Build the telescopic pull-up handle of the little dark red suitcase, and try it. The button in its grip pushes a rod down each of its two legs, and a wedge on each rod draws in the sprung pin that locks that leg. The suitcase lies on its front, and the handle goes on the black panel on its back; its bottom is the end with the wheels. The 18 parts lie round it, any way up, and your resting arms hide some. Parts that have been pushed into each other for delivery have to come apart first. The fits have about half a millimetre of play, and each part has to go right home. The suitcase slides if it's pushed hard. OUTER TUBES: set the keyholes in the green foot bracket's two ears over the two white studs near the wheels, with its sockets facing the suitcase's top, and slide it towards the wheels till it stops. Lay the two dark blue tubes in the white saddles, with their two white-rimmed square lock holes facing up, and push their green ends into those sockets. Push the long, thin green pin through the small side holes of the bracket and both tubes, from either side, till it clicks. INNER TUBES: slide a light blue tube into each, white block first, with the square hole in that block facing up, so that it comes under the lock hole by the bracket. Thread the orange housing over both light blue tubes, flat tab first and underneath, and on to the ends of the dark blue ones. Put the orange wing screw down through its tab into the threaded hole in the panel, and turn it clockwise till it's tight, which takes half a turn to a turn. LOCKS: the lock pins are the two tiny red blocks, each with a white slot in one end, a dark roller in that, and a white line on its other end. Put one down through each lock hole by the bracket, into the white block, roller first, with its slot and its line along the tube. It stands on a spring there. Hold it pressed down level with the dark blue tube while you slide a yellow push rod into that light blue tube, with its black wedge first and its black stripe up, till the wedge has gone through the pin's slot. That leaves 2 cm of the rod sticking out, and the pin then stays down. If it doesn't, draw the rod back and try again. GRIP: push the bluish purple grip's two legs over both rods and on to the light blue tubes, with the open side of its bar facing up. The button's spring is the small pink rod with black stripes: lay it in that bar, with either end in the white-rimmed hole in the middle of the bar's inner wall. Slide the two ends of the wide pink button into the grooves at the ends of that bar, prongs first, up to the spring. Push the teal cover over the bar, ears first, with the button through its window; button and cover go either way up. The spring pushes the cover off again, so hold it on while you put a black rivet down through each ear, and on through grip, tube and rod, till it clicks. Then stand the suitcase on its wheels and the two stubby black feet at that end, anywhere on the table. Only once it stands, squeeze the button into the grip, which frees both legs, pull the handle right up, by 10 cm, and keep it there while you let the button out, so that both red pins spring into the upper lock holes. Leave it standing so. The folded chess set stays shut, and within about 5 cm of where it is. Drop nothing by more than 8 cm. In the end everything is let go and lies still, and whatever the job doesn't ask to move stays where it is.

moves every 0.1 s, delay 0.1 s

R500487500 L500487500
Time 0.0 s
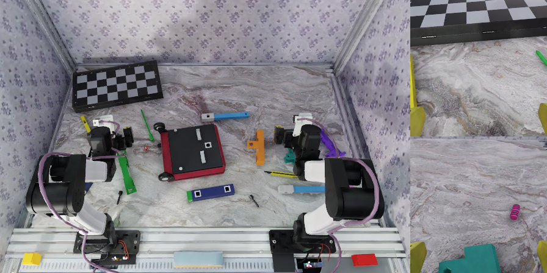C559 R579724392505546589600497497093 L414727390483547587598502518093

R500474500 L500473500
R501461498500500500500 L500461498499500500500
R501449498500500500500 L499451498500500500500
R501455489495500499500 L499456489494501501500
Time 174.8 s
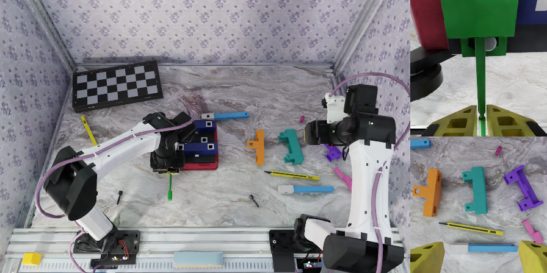C559 R581679357498588547600500505069 L471719343500600494600500504005

R447530519496463497500 L499497491
R440533523497457498500 L501496498
R438533524498455499500 L500498499
R436532525500453500500 L500498499
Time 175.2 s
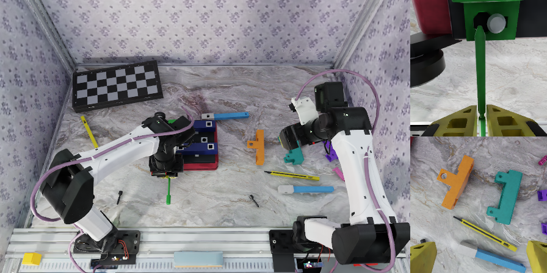C559 R563690363483592535589498546076 L471719341500600494600500504005

R433532524501452501500 L500498499
R432533523501451502500 L501498500
R431532522502451503500
R432529522503451504500
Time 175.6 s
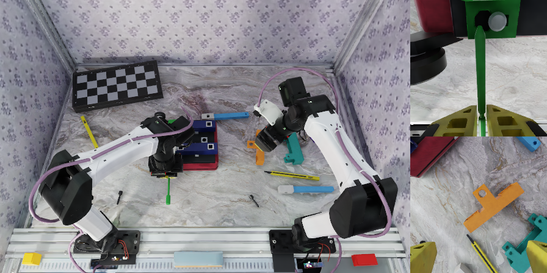C559 R546700368472594522562500578076 L471719340500600494600500504005

R431522524505452506500
R437516522505456507500
R443515518504460507500
R454516510503469507500
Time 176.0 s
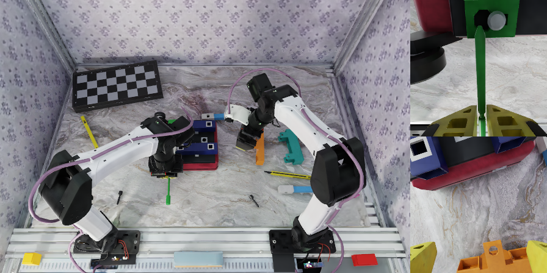C559 R527710375464593507523501597076 L471719340500600494600500504005

R462518505501476506500
R471518499500485505500
R476517499500491505500
R482511499500494504500
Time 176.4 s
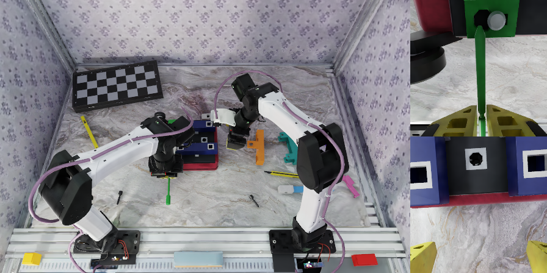C559 R518716378461592501502499600076 L471719340500600494600500504005

R488509497499496504500
R492509494497497502500
R493510492496497502500
R494510492495497502500
